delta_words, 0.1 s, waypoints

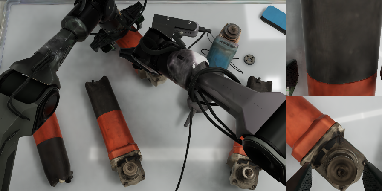R 26 764 385, 6 93 36, 98 2 -22, 51. L -59 835 503, 22 95 22, 76 -31 57, 82. Camera 886, -1 93 37, 100 1 0

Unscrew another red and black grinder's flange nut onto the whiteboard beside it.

R right 3 down 9 near 3 tipnear 1 close 1 L right 1 up 1 tipaway 0 close 3
